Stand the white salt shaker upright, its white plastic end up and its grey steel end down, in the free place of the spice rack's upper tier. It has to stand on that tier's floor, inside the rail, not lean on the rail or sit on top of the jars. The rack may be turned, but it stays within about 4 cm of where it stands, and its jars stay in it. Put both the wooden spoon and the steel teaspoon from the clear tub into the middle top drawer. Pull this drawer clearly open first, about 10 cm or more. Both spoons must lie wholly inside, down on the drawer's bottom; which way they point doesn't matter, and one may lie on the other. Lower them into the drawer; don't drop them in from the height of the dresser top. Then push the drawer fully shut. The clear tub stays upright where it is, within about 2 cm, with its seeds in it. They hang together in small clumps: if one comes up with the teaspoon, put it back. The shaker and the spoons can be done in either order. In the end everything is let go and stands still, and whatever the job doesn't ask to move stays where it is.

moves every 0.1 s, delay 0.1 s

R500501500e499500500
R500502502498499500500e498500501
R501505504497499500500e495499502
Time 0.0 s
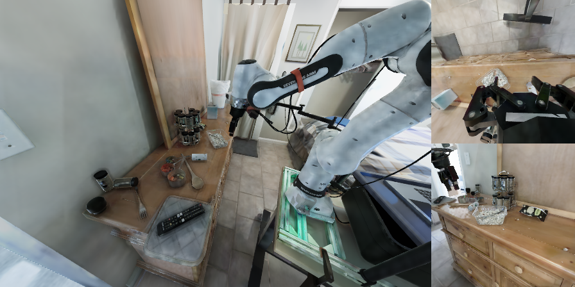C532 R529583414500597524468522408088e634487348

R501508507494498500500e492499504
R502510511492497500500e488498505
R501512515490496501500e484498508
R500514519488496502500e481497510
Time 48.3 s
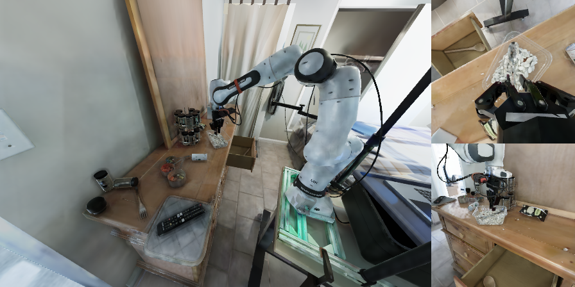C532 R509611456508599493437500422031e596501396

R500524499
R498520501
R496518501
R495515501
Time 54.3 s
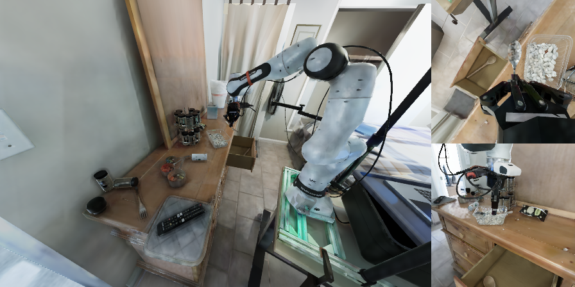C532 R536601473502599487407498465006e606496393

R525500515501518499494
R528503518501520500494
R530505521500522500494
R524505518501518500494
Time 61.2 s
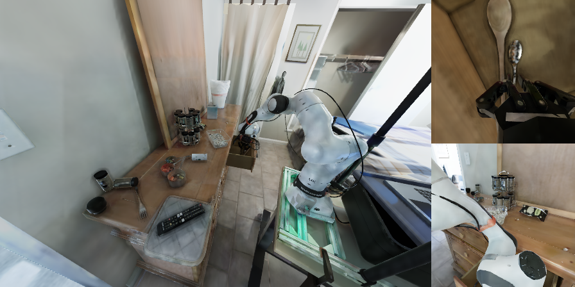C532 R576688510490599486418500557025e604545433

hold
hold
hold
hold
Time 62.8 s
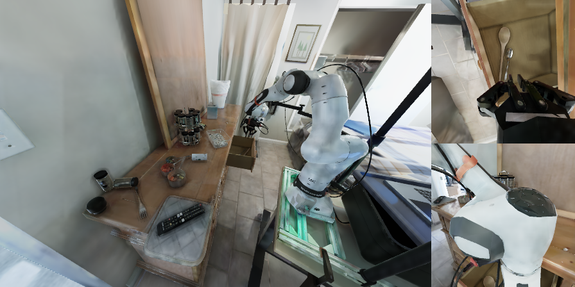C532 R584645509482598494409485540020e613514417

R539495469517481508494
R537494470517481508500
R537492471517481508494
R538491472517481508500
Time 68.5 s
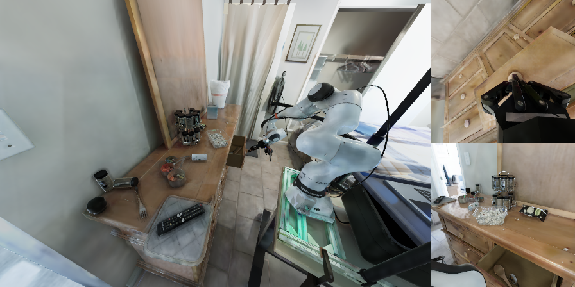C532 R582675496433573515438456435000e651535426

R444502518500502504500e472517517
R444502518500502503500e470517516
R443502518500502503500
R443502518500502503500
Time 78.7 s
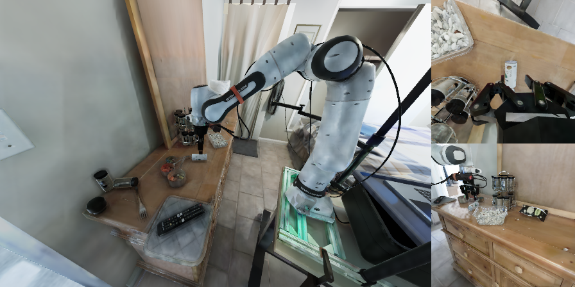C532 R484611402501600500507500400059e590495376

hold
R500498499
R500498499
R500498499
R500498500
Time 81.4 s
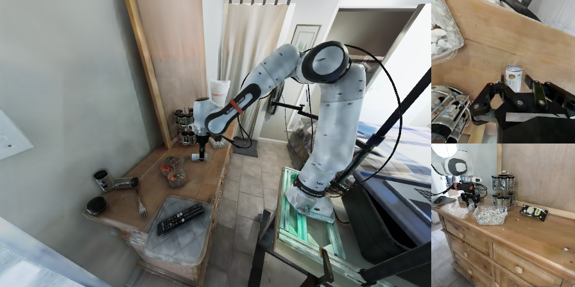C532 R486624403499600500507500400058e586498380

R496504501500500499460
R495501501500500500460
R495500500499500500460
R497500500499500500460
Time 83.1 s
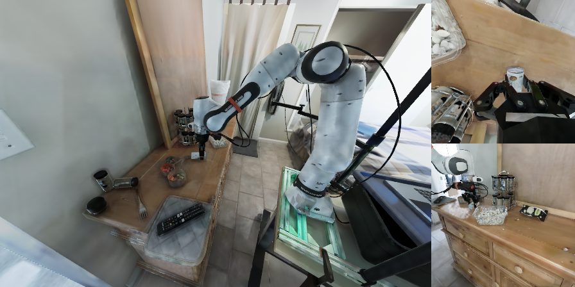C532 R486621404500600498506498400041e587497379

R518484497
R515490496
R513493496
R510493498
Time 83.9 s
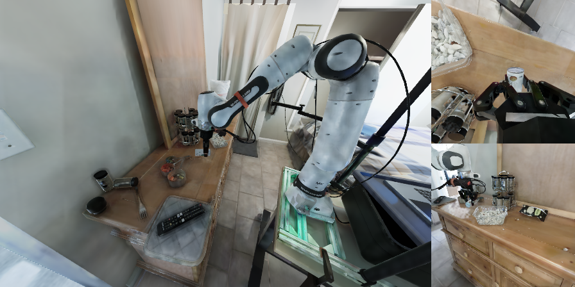C532 R491617403500600500507500400041e593494375

R498501500
R498501500
R498501500
R498501500
R498501501
R498501501
R498501501
R498501500
R497502497500508500490
R496502494500516500490
R495502491500523500490
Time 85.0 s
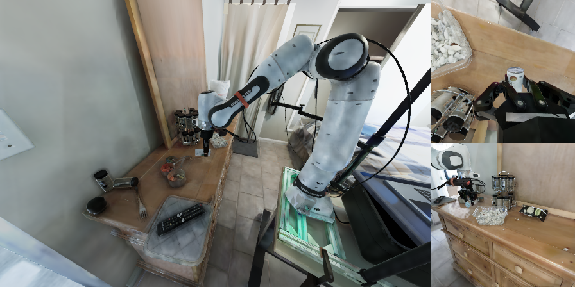C532 R491617403500600499502499400041e593494375

R495502488500526500490
R495502486501527500490
R495503486501528500490
R496503488501529499490
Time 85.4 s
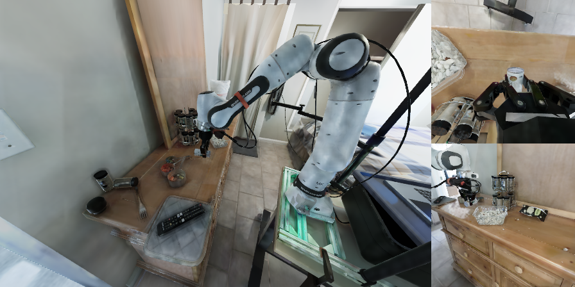C532 R490617400500600499477499403041e592494374

R497503489501529499490
R498503490501529499490
R498503490501529500490
R498503489501529500490
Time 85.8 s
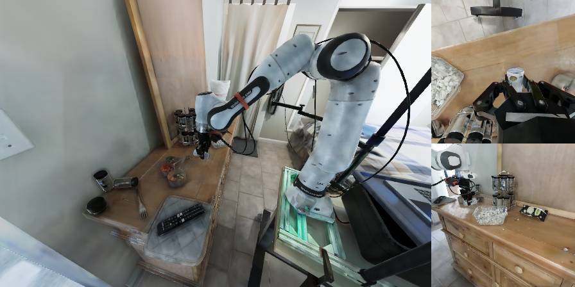C532 R489617396500600499451499413041e592494373

R498503489501529500490
R498503489501529500490
R499503489501529500490
R499503489501529500490
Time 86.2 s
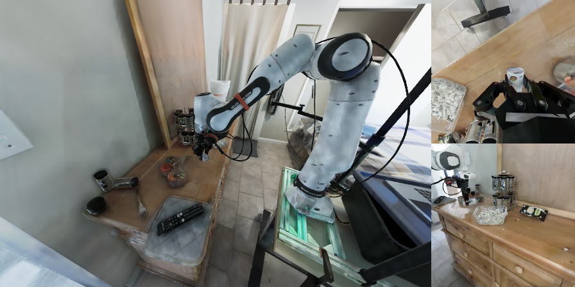C532 R488617393500600499429499429041e591494372

R499503489502529500490
R499503489502529500490
R499503489502529500490
R499503489502528500490
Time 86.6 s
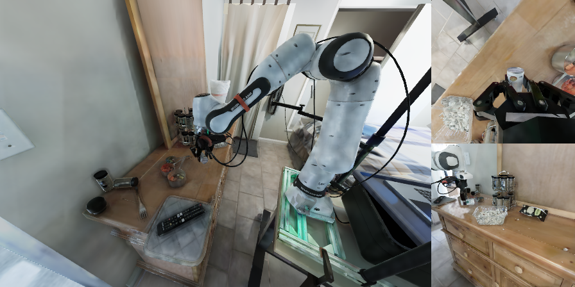C532 R487617389500600499412500452041e590494371

R499503490501528499490
R499503490501529499490
R499503490501529499490
R499503489501529499490
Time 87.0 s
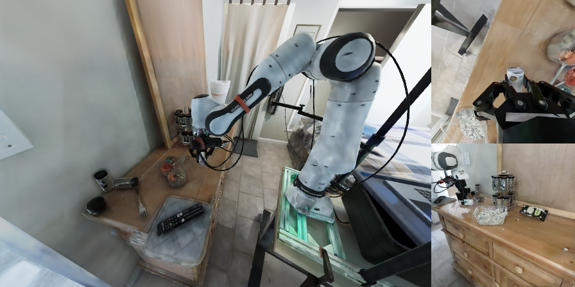C532 R487618386500600499403500477041e590494370

R499503489501529499490
R499503488501529499490
R499503489501529499490
R499503489501529499490
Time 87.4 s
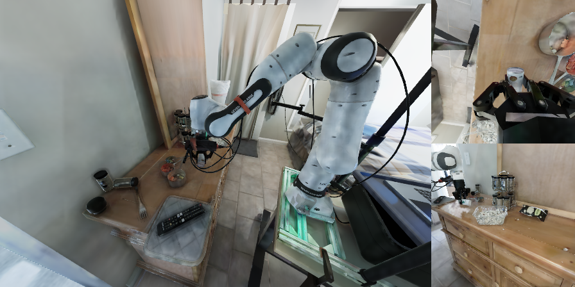C532 R486618384500600500400500501041e589494369

R499504489501529499490
R498504489501529499490
R498504488501529499490
R498504488501529499490
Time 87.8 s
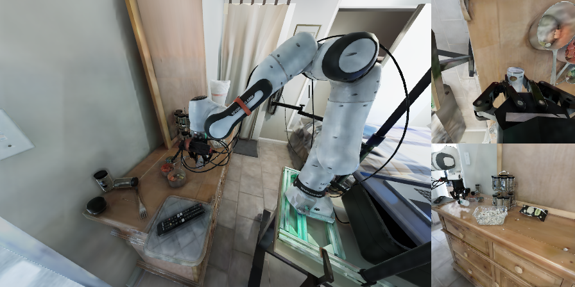C532 R486618380500600500405500532041e589494368

R498503488501529499490
R497507489500528499490
R497511491500525499490
R498512493500519499490
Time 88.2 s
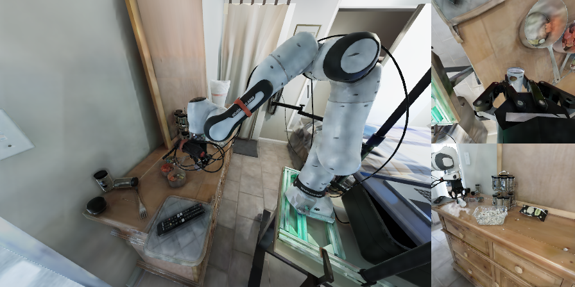C532 R485619377500600500417500555041e588494367

R497513496501513499490
R496513498501508500490
R495513499501505501490
R494513500501503501490
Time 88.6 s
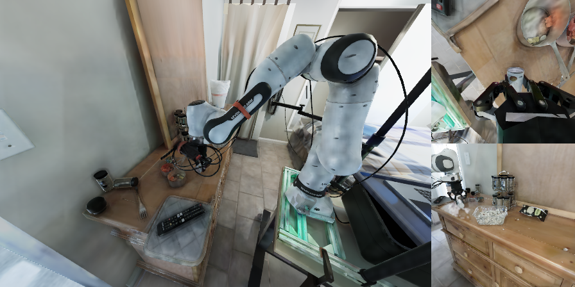C532 R486622375502600499422502563041e587495367

R494513501501503501490
R495511501501502501490
R494509501502502501490
R494506500502502502490
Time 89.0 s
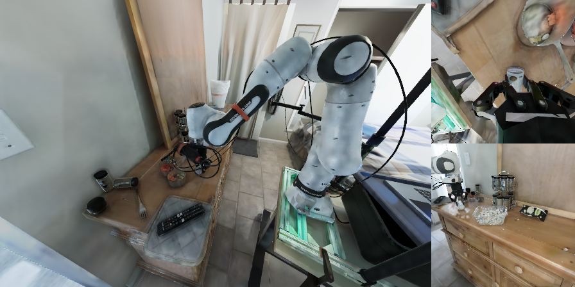C532 R486624375503600499422503563041e585496368

R494504500502502502490
R495503501502502502490
R495503501502502501490
R497504501
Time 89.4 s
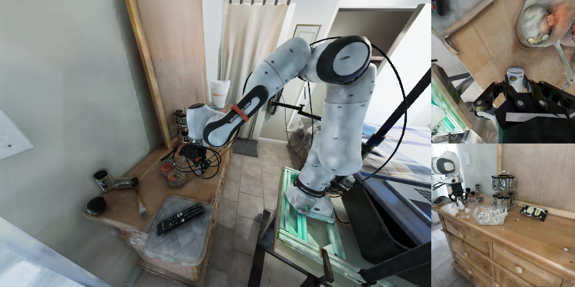C532 R485625375501600499423502564041e585496368

R498503501
R498502501
hold
hold
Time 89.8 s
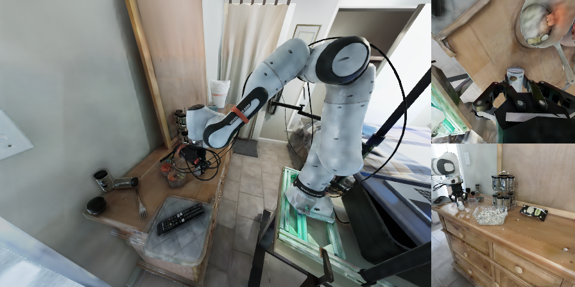C532 R485625375501600500424501564041e584496367

hold
hold
hold
R500500500500500500524
R501500500500500500524
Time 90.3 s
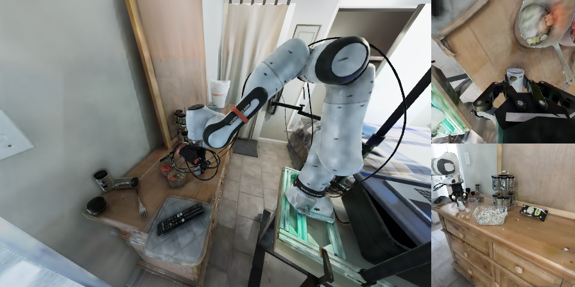C532 R485625376501600501424500564041e584496367

R501500500500500500524
R501500500500500500518
R501500500500500500509
hold
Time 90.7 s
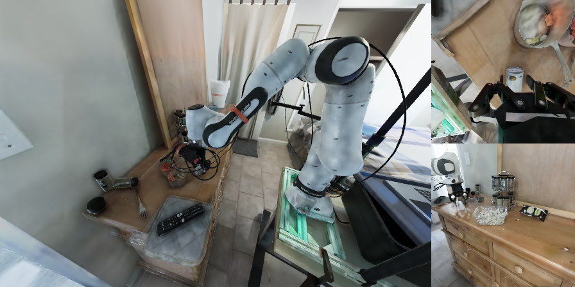C532 R484625376501600501424500564065e584496367

hold
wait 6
R505493504494500505500
R509485508489500509500
R514481513484500513500
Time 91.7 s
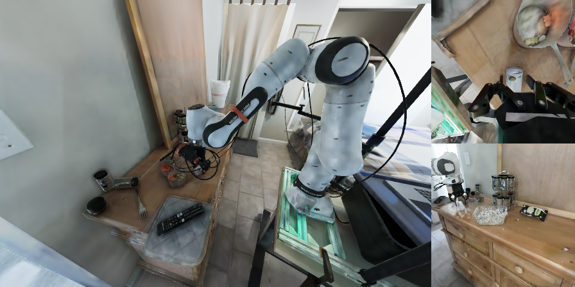C532 R484625376498600496424501565064e586495368

R519479516483499516500
R522483517483499517500
R523488515483499517500
R523493513483498517500
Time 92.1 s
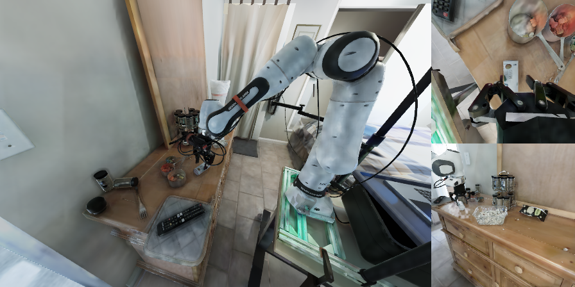C532 R488621382482596477425502566064e592493369

R521495513483498517500
R519496513483499517500
R519496512483499517500
R517496510482498517500
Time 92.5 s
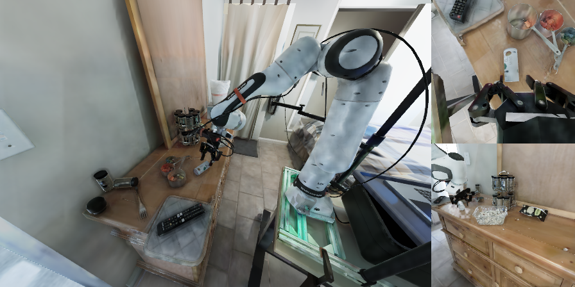C532 R493621387469588463425501566064e596491371

R515495508482498517500
R509494505487498513500
R505498503486498514500
R501500499486498514500
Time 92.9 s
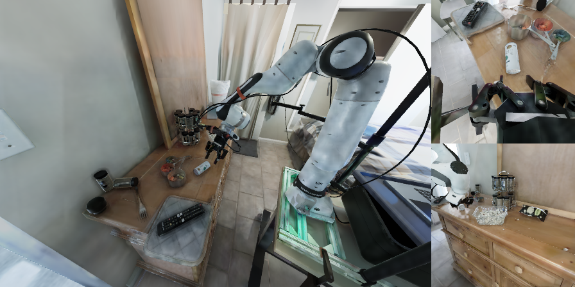C532 R498621391458576450425501566064e598492375

R499502498487499513500
R497504499488499511500
R495504498489499511500
R492503497489499511500
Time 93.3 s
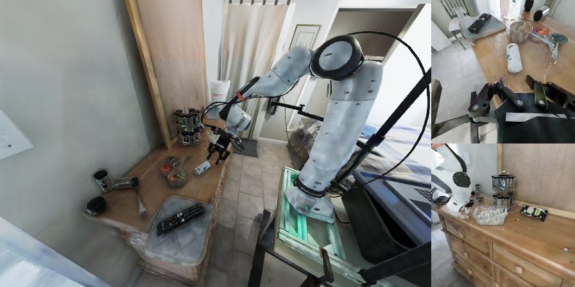C532 R500624391451565441424502565064e597494381

R490502498489500512500
R489500500491500510500
R490498502494500508500
R490496502496500506500
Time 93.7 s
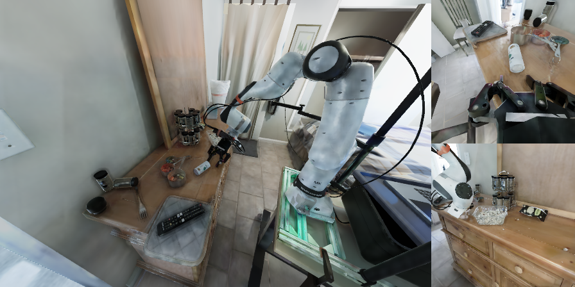C532 R500626390448557436424502564064e595496385

R490493501497500505500
R491492501498501504500
R492492501498501504500
R494494501498500504500
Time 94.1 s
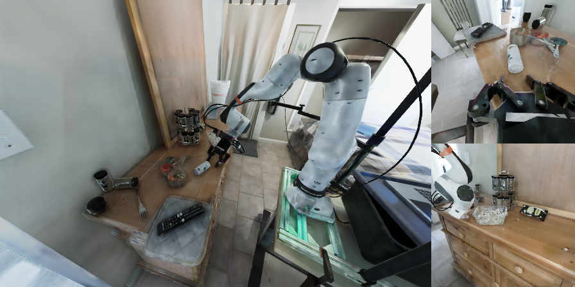C532 R498625390446555436424501565064e594497387

R497497501
hold
hold
hold
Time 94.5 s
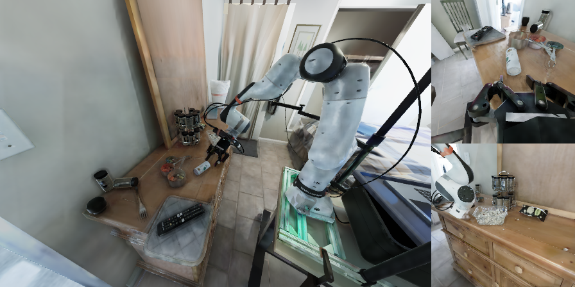C532 R497624390445553435424500565064e594497387

hold
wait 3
R495499494
R489498488501500499500
R488498487
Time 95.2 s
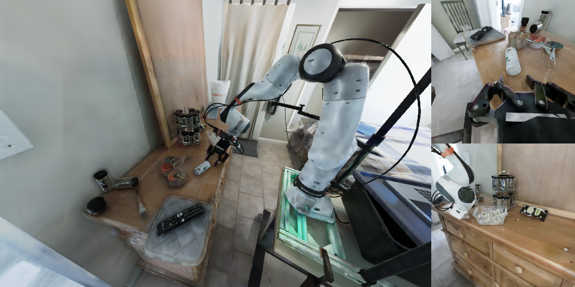C532 R497624390445552435424500565064e594497387

R489499488
R491501490
R493503493502502498500
R494503495502502498500
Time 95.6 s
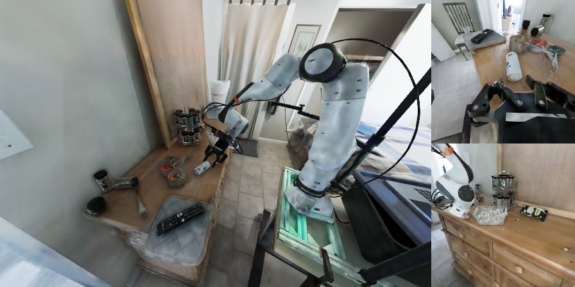C532 R494623386445551434423500564064e593497387

R495504495502502497500
R496504496502501497500
R497505497502501497500
R498505498502501497460
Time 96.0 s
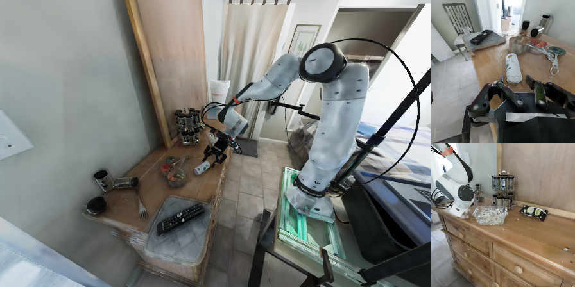C532 R493623386445551434423500564064e593497386

R498505499502501497460
R498505499502501497460
R498505499502501497460
R498504498501501497460
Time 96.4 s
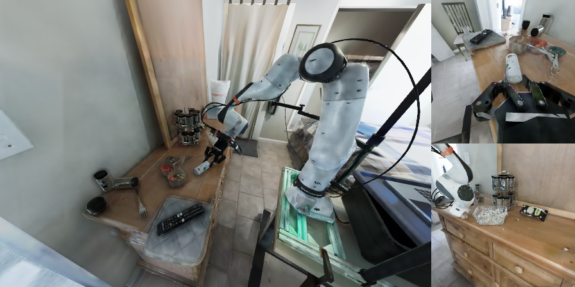C532 R493623386445552434423500564041e593497386

R499503498501501498460
R500503498501501498460
R501503498501500499460
R501503499
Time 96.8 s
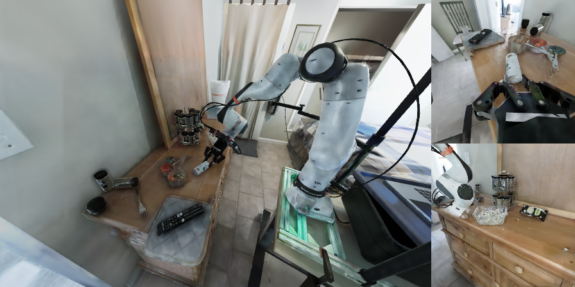C532 R492623386445552435424500565040e593497386

R502503499
R502503499
R502503499
R502503499
R502503499
R502497499
R502491499
R502476499
R502460499
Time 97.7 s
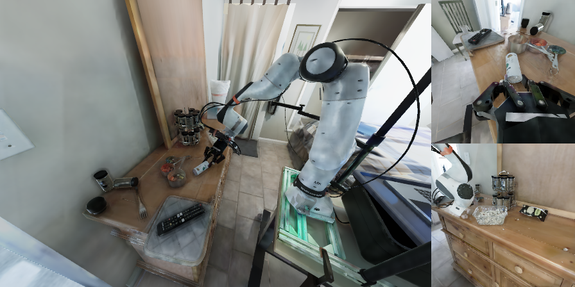C532 R492623385445553435424501565040e594496384

R503443499
R505430500
R508441498
R511458497
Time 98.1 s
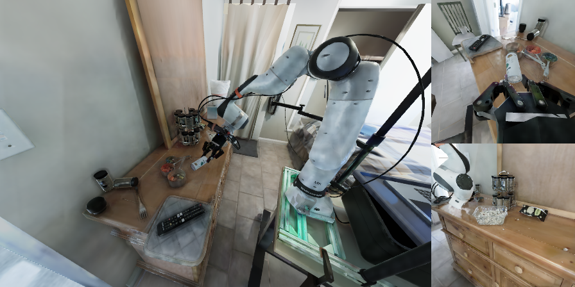C532 R489610386444554437425500566040e597493379

R513476496
R514488495
R512491496497498500490
R510491499
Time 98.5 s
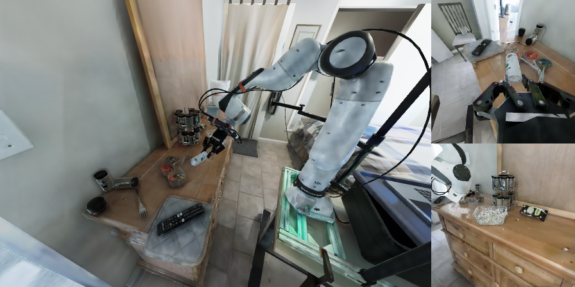C532 R491606385445554436424500565040e601491375

R506491502
R504493502
R501496501
hold
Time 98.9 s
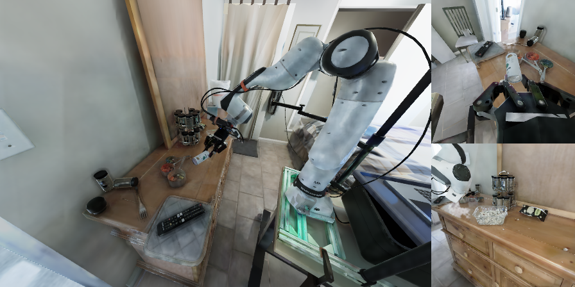C532 R493604385445553435424501565040e602491374

hold
hold
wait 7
R499489509507496500490
R499477518514492499490
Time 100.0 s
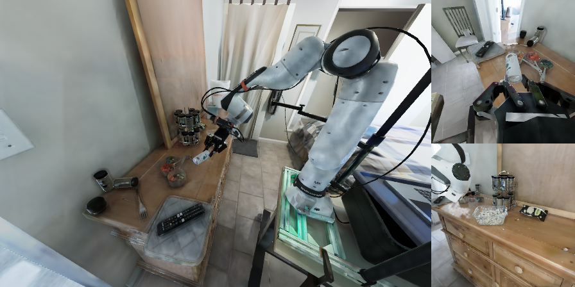C532 R493604385446554435423500564040e603490373

R498464527519489499490
R497455532521489500490
R498452533522488500490
R500453532522488500490
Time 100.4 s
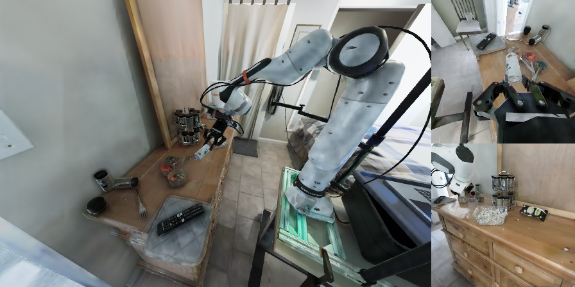C532 R493594393455567442416489553040e605489370

R501455531521487500490
R501457531521487500490
R500458533520487500490
R498459534520487500490
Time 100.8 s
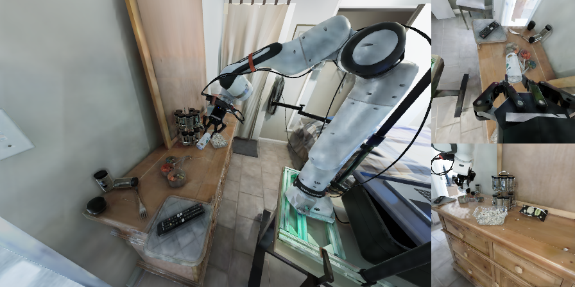C532 R493582402463580454409479537040e608488366

R497459536520487499490
R495460538520486499490
R493460541520486499490
R490461542520486500490
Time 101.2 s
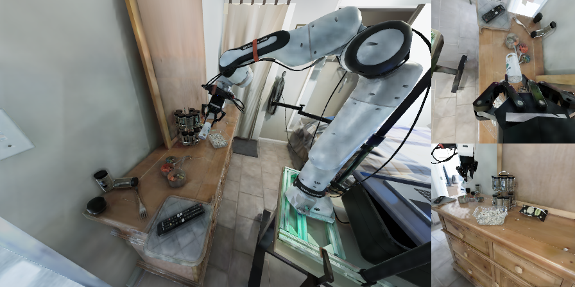C532 R493570413469590469405474519040e609487365

R487463545520485500490
R484465547520484500490
R480468550519483499490
R476470553519483499490
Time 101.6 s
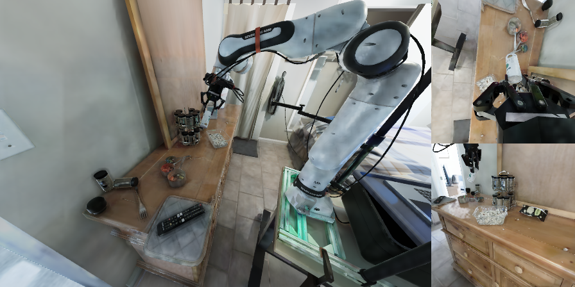C532 R491558426473595487404473502040e608488366

R474474551517484499490
R473478549516485499490
R475482544513486499490
R475483543512486499490
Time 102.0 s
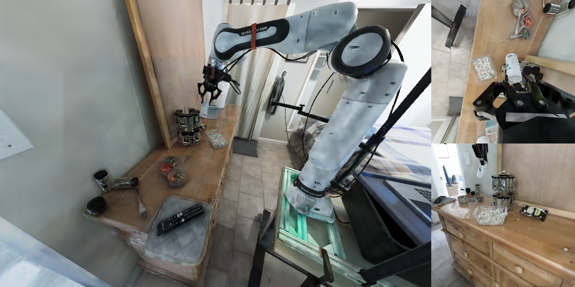C532 R486550440475597502404476486040e603490372

R475483544512486499490
R474483545513486499490
R473483545513486499490
R472484545513486499490
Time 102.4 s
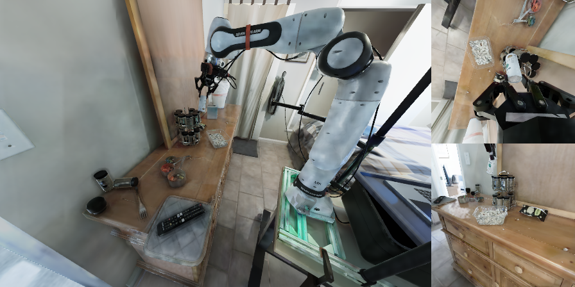C532 R482544451475596512406479475040e599492377

R472485545513487499490
R468487544514487499490
R464489544515486499490
R464492539514487499490
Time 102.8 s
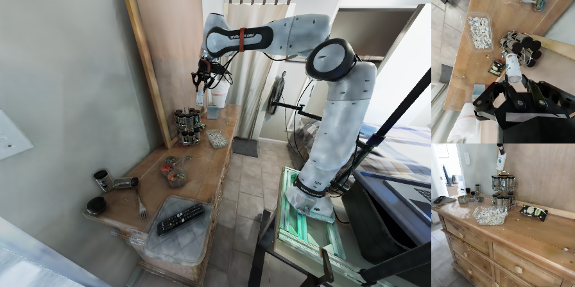C532 R476538464475593525409486462040e593496383

R456499533514487500490
R450505527514487500490
R448509522513488500490
R459509516509490500490
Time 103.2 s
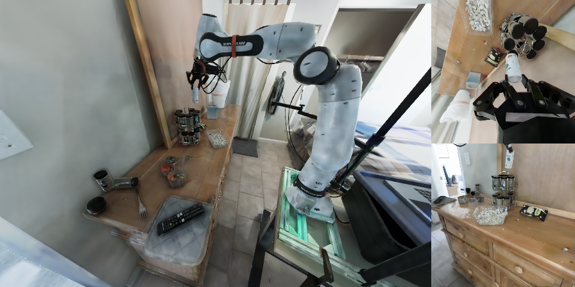C532 R465538470473590535412493452040e586501387

R464510513507491500490
R469508511507492500490
R471508510507493500490
R473508508506493500490
